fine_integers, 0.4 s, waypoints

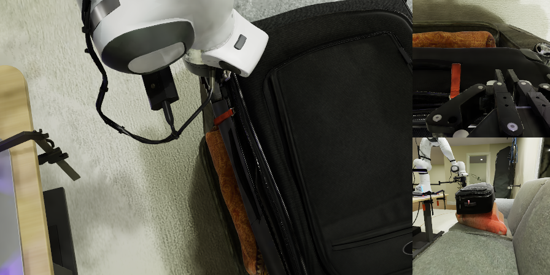R 483 123 342, 9 7 -99, -2 100 6, 11. Camera 374 -244 1049, 10 36 -93, 96 -26 0
48288,12281,34181,-215,30525,986,1058

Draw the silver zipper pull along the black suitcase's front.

47495,10464,35358,-484,34530,1263,0
